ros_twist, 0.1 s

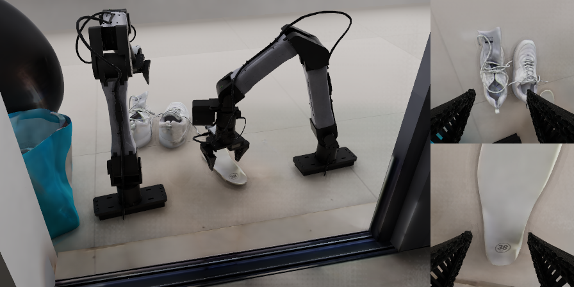R 73 7 32, 2 2 -100, 19 -98 -2, 93. L 397 218 191, 23 -21 -95, -32 -94 13, 84. Camera -857 335 778, 79 -25 -57, -31 -95 0

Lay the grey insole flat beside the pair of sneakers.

right_twist: {linear: {x: 0.001, y: 0.002, z: -0.021}, angular: {x: 0.05, y: -0.04, z: 0.01}}
right_gripper: {position: 0.094}
left_twist: {linear: {x: 0.000, y: 0.000, z: 0.000}, angular: {x: 0.02, y: -0.03, z: 0.00}}
left_gripper: {position: 0.085}
